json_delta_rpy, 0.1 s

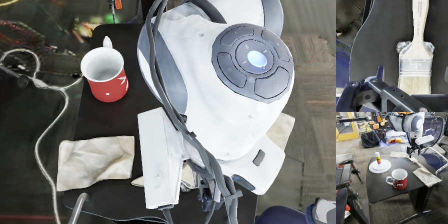R 700 124 48, 4 -1 -100, -99 -17 -4, 88. Camera 822 62 560, -45 0 -90, -3 100 1

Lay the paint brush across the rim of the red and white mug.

{"arm": {"position": {"x": -0.6, "y": -0.1, "z": -0.7}}}
